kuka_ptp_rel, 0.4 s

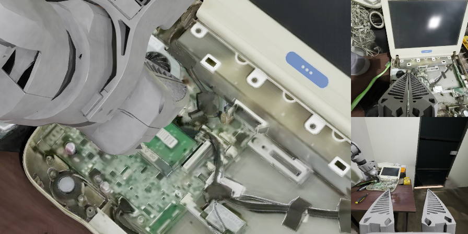R joints -143 4 9 -168 4 -24 7, 361 -263 213, 94 0 -34, 1 -100 3, 119. L joints -34 -24 -167 -54 160 25 -3, 709 65 37, 43 -7 -90, -16 -99 0, 0. Camera 447 -143 804, 30 23 -93, 60 -80 -1

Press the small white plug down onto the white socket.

L: PTP_REL {A1 -0.58, A2 -0.11, A3 -0.07, A4 -0.55, A5 -0.02, A6 0.01, A7 -0.16}
